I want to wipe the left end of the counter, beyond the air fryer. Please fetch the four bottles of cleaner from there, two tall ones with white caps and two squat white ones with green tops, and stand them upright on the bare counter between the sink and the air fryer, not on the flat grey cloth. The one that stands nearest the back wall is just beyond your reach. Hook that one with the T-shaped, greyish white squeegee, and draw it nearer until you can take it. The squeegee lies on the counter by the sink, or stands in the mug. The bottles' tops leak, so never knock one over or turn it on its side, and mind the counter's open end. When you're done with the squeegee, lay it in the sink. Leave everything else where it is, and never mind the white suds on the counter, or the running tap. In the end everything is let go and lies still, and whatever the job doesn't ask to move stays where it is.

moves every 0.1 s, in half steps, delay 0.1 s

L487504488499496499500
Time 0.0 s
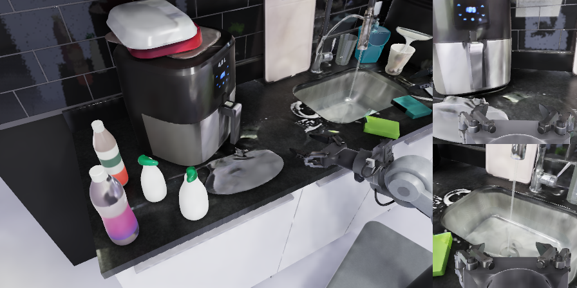C543 R673642481429558539549502587090e807555428 L556639397439528574578500563089e662633280

L477506475499492499500
L452510452498482496500e484494482
L437518436497476494500e478494480
L425522422494474495500
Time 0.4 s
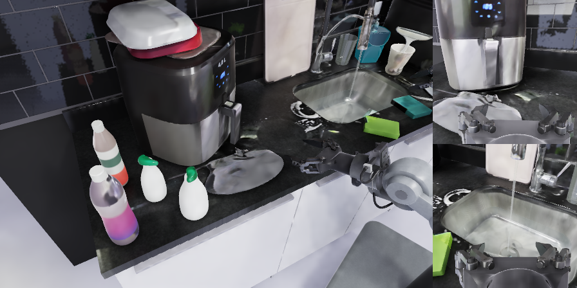C543 R673642481429558539549502587090e807555428 L549640389433530568571499570089e661633279

L418524415496472493500
L411522411497468494500e477500501
L411524411496468493500e466498498
L412522412494470495500
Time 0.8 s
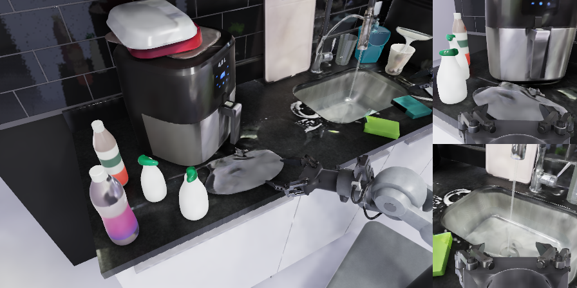C543 R673642481429558539549502587090e807555428 L532645372422536551555499584089e657633279

L412520412494470495500
L421522421496472493500e462500508
L427518429497474494500e456496500
L447514448497482497500
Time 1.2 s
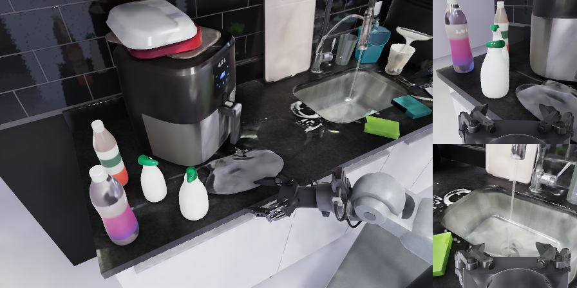C543 R673642481429558539549502587090e807555428 L518649356415540535538500593089e651633281

L465512464500488497500
L482506481500494497500
L493502493e490496490
Le491494489
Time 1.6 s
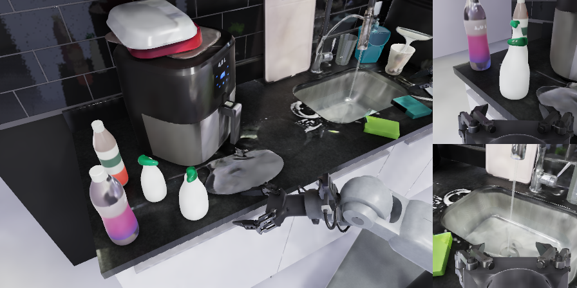C543 R673642481429558539549502587090e807555428 L510651348413543526529500596089e647633282

hold
L503504500
hold
hold
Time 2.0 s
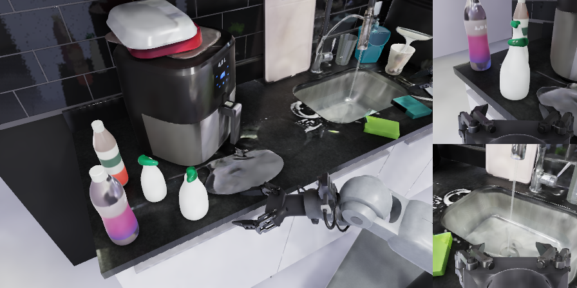C543 R673642481429558539549502587090e807555428 L510651348413543526529501596089e645632281

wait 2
L485502508
L469504512
L444502522
L427506528e423486515
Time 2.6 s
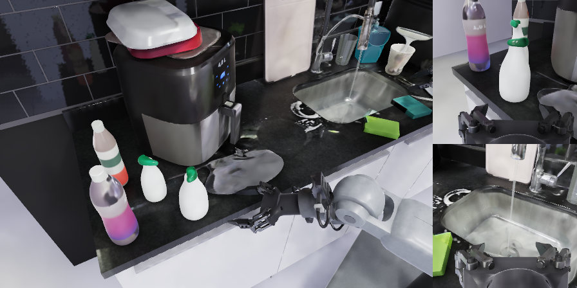C543 R673642481429558539549502587090e807555428 L505652350413543526529500596089e641632283

L416508528e413480517
L416510526
L426510524
L433506519
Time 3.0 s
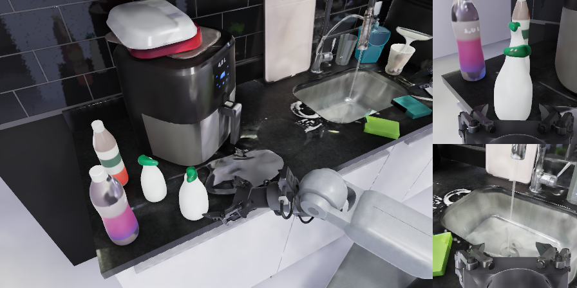C543 R673642481429558539549502587090e807555428 L489653356413543526529500596089e626629288

L448506512
L461504510e458480504
L479502505499500501466e474486495
L492498500499500501466
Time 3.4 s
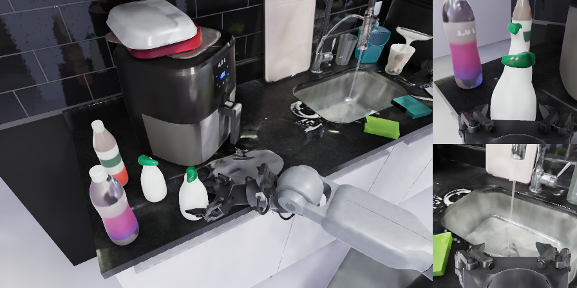C543 R673642481429558539549502587090e807555428 L480654358413542526529500596084e618626292

L499500501500500500476
L500502500499500499483
L500502500499500499483
L500500500500500500483
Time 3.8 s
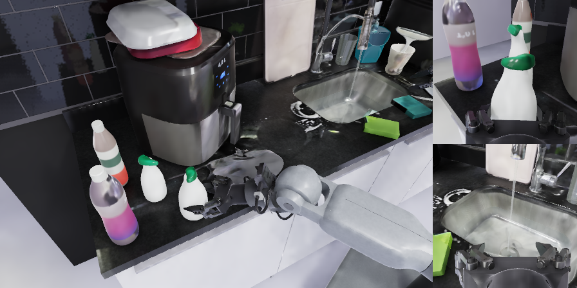C543 R673642481429558539549502587090e807555428 L479654358413542526529501596074e617626291

L506486497
L511470497
L513458498
L508444497
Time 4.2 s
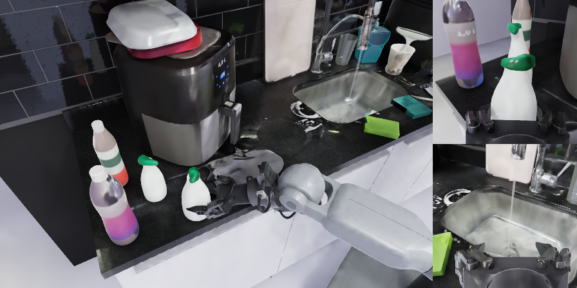C543 R673642481429558539549502587090e807555428 L481653358414544526529501596074e618626291

L501454499e491488478
L496470499e487488482
L496482502
L497484503
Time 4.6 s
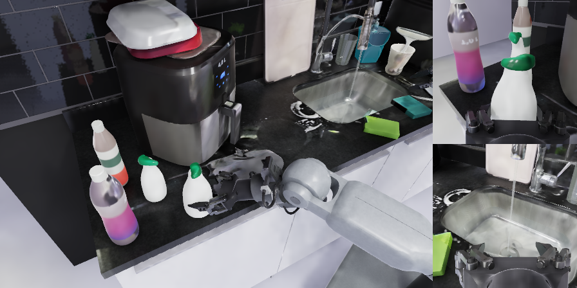C543 R673642481429558539549502587090e807555428 L483649357414544525529501596074e617625287

L494482503
L494482503
L496486502
L496490502
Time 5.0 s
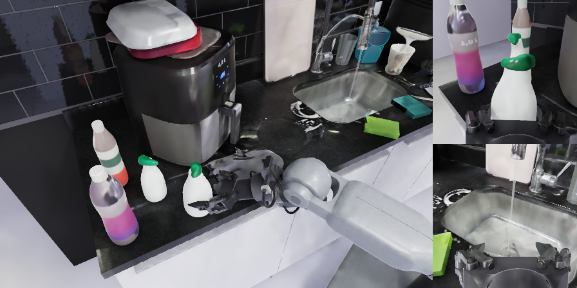C543 R673642481429558539549502587090e807555428 L483648357414543526529501596074e617625287

L497494500
L499496499
hold
L515498511
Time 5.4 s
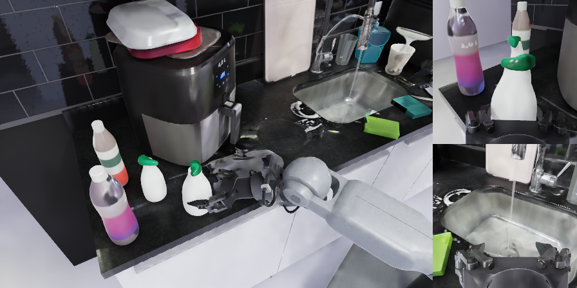C543 R673642481429558539549502587090e807555428 L482647357413543526529501596074e617625287

L528498523500504500490
L558502549499510499490
L577502561499512499490e518504481
L595500577501514499490e519504480
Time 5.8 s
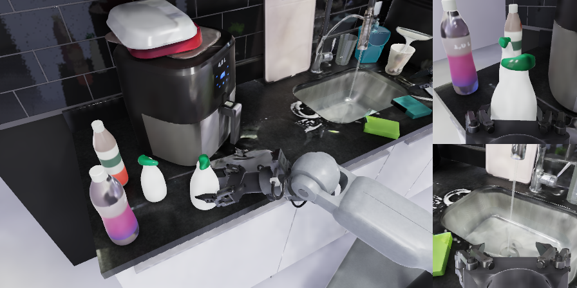C543 R673642481429558539549502587090e807555428 L489646363414542529532501595074e620626287

L596496576500514500490
L599496582500516500490
L600500580500516500490
L597498577500514500490e508502494
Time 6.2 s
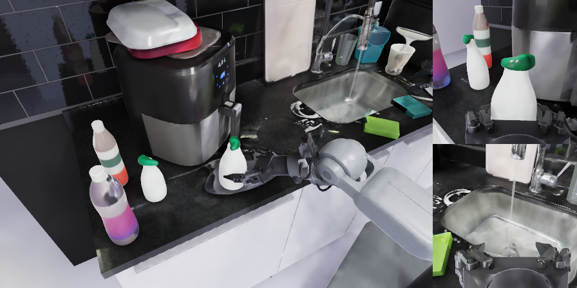C543 R673642481429558539549502587090e807555428 L508645379417542537541501591074e624628285

L598500580499514499490e498498496
L591498587499516499490
L585496596501516499490
L576496601500516500490
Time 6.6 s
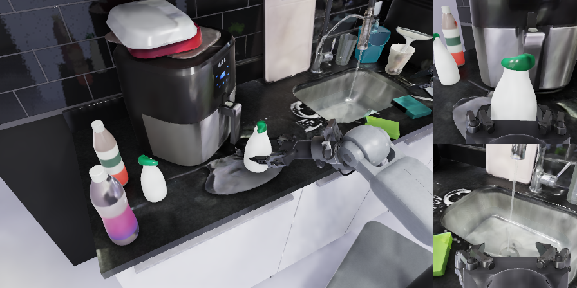C543 R673642481429558539549502587090e807555428 L526644395421543545550501587074e625628287

L569500602500516500490e476498540
L559504607500514500490e465494546
L549506609497514500490
L544506617499516499490
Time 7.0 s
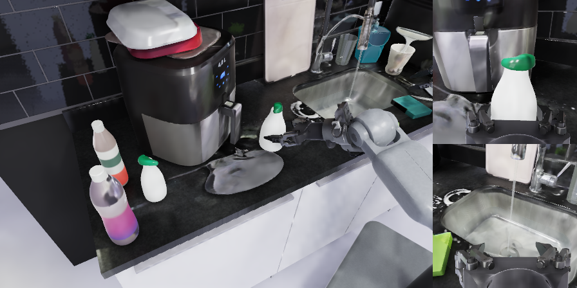C543 R673642481429558539549502587090e807555428 L539644417426542553559501581074e622629297

L537508616500516500490
L534510613500514500490e463482572
L535512615499514499490e459474574
L532506618497514500490
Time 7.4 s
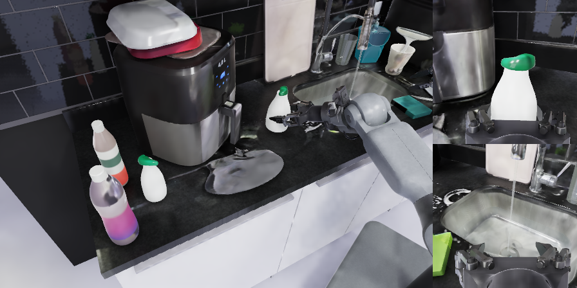C543 R673642481429558539549502587090e807555428 L546644441433542561567500574074e617627312

L535508618497514500490
L534510616499514501490
L532510615499514501490e470458582
L532510609497514500490e469452580
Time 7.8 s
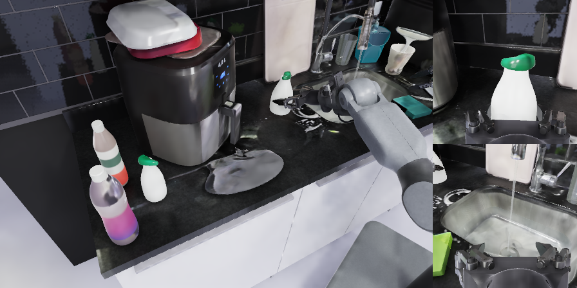C543 R673642481429558539549502587090e807555428 L553645465440542568574500567074e613622329

L526508604497514503490
L521526580497510500490
L515544552497506500490
L504548523e492482523
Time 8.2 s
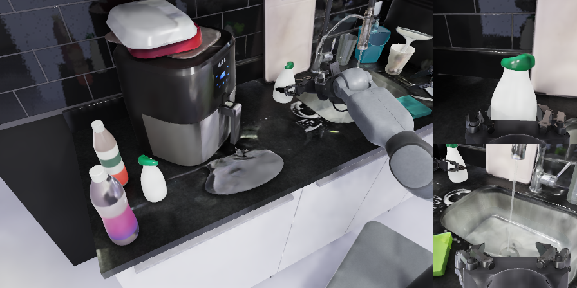C543 R673642481429558539549502587090e807555428 L559647484445542573580500560074e610615343

L503542508e488484510
L499520501
L500508500
hold
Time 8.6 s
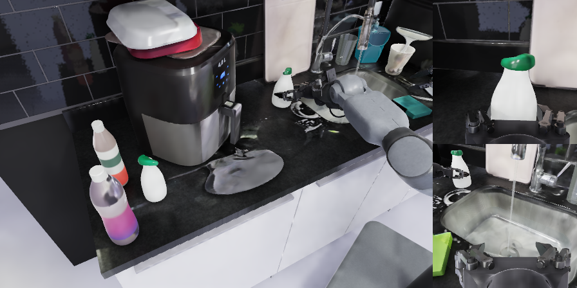C543 R673642481429558539549502587090e807555428 L559653486446542573580501560074e609612346

L503502503
L504502501
L504500501
L504500501
L504500501
hold
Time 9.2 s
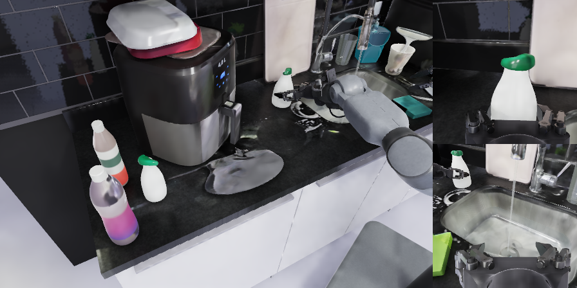C543 R673642481429558539549502587090e807555428 L559654486446542572580501560074e609612346

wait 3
L500504500
L500508500
L500506500500500500516
L499504499500500500516
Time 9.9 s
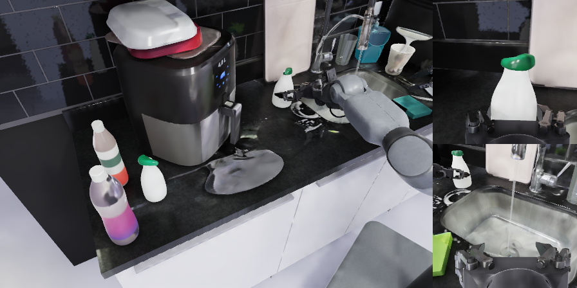C543 R673642481429558539549502587090e807555428 L559654487446542573580501560075e610612346

L500506497499500499513
L500510497
L498510496
L498508496
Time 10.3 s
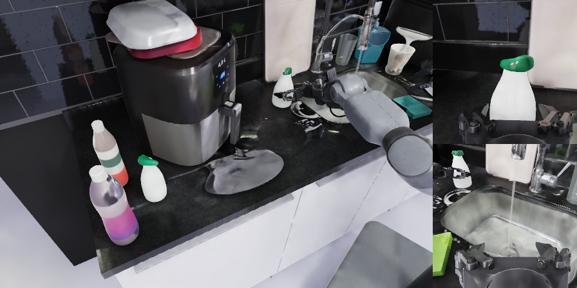C543 R673642481429558539549502587090e807555428 L559653487446542573580501559088e610612346

L498506496
L511502483
L522498468
L546492445e484520438
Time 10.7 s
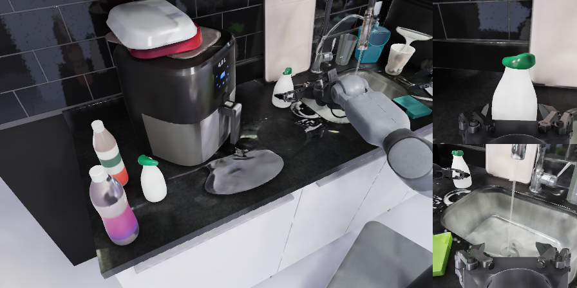C543 R673642481429558539549502587090e807555428 L560654484446543572580501560088e609614343

L563484427e485524420
L551484416501500501500
L532484410503498500500
L491484396501492499500
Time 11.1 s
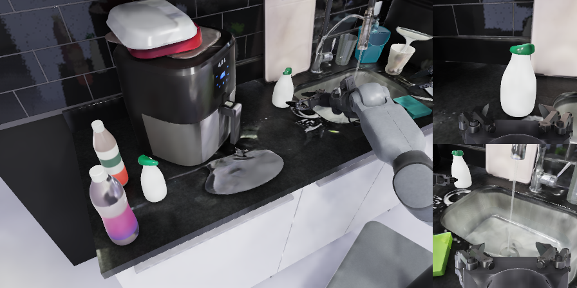C543 R673642481429558539549502587090e807555428 L568652468444542571579501561088e607618328

L464482389501488499500
L451482386501488501500
L452486384500488500500
L451486386501486499500
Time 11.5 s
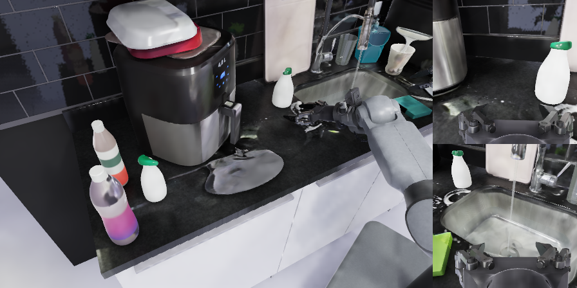C543 R673642481429558539549502587090e807555428 L560649444438543566574501568088e604619308

L451484386501488501500
L447488387500488500500
L441490387500486500500
L434488392501484501500
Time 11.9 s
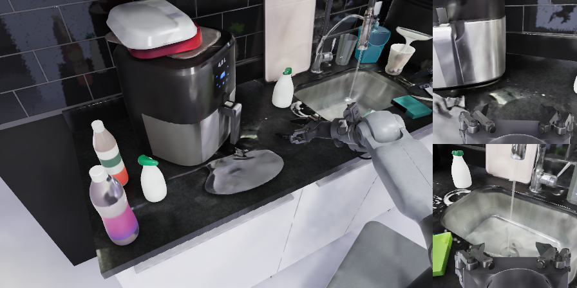C543 R673642481429558539549502587090e807555428 L548647420432543560567501575088e603615289

L428496395500484500500
L419498399500484500500
L412500404500484500500e508480447
L405506411500484500500e510488463
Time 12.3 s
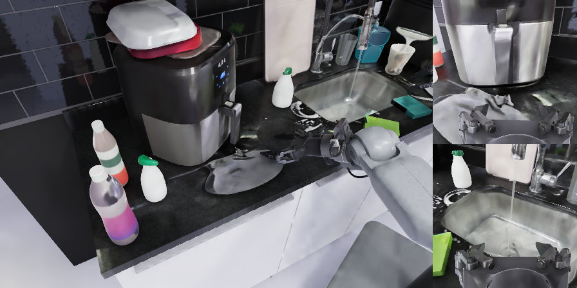C543 R673642481429558539549502587090e807555428 L532646399426542552558501582088e602608275

L398512413500482500500
L391512417500480500500
L390514422497482500500
L387514425499482501500
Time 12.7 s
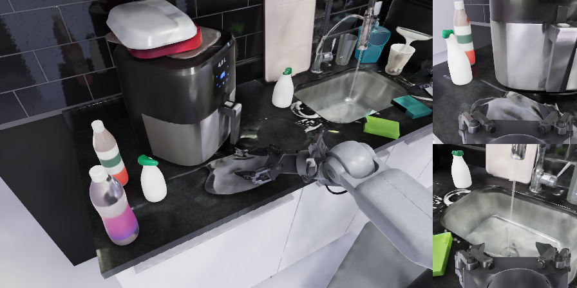C543 R673642481429558539549502587090e807555428 L514648384421542544548500587088e603606270

L384510422500480500500e496502510
L396512427500482500500e496506516
L401510433500484500500
L429510450500488500500
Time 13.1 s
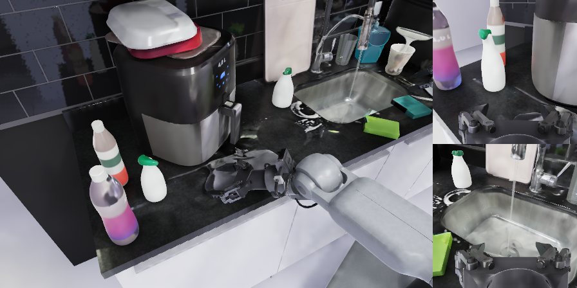C543 R673642481429558539549502587090e807555428 L490650368416542533536500593088e601605271

L449506464500490500500
L477504487
L491500495
hold
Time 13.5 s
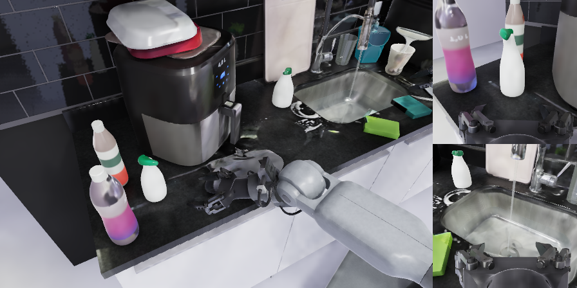C543 R673642481429558539549502587090e807555428 L481651362414543528531500595088e599605273

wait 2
L483502506
L465504511
L440504518
L421508520
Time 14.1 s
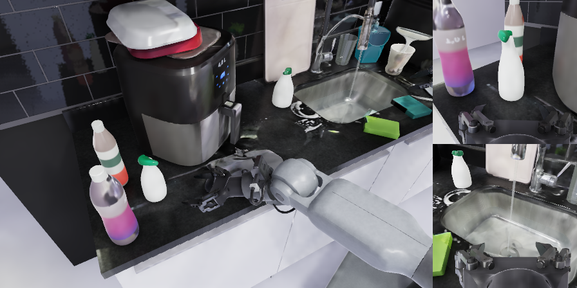C543 R673642481429558539549502587090e807555428 L476651364414542529532500595088e597605278

L414508518
L414510516
L427510514
L435506511
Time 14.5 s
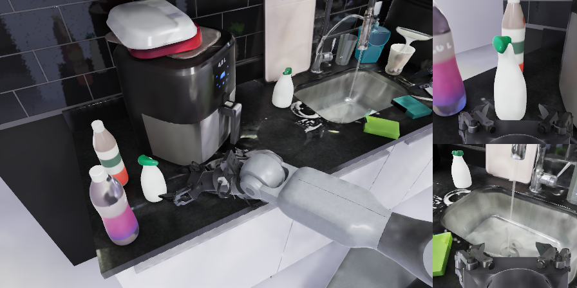C543 R673642481429558539549502587090e807555428 L460653369414542529532500595088e591604293

L448506506
L458504504
L477504498497498500460
L493502496499500501460
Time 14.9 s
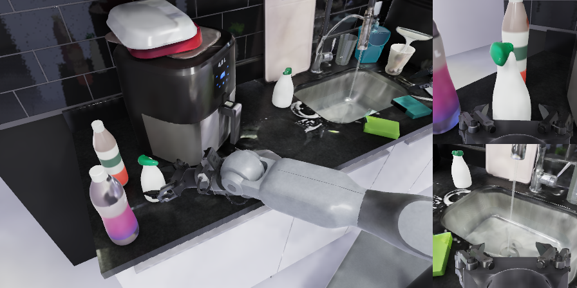C543 R673642481429558539549502587090e807555428 L451653372414542529532500595083e586600304

L499502499500500500467
L500502500500500500484
L500502497500500500484
L500502497499500499484
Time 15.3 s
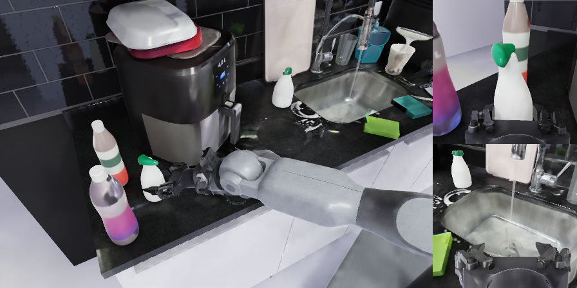C543 R673642481429558539549502587090e807555428 L450653372414542529532500595061e586600305

L506486497
L513472495
L513458498
L509446505
L503458508
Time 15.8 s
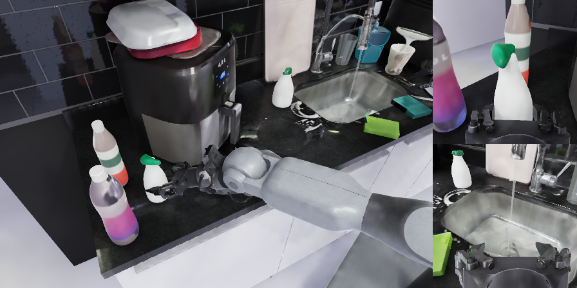C543 R673642481429558539549502587090e807555428 L453652370415545527531501595061e587600301

L499476507
L497486503
L496486502
L496484502e503506503
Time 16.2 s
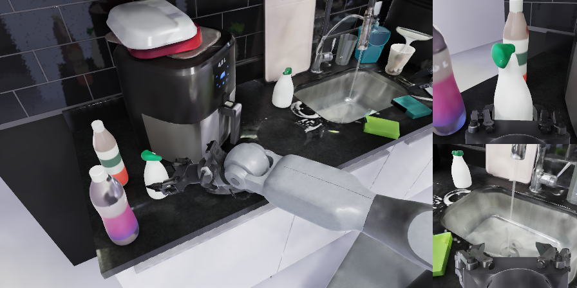C543 R673642481429558539549502587090e807555428 L454648370415544528532501595061e587600299

L496488502e504506504
L499496504
hold
hold
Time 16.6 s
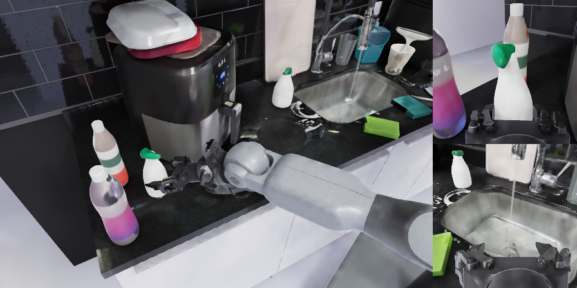C543 R673642481429558539549502587090e807555428 L453647370414543528532501595061e587600299

hold
L518494498
L537494496501502501490
L572492502500508500490
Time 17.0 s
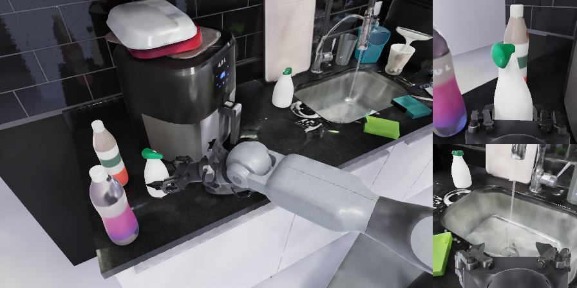C543 R673642481429558539549502587090e807555428 L455646370414543528531500595061e589601296

L596488502499510501490
L614484519500514503490
L621486531501516501490
L620488544500516500490
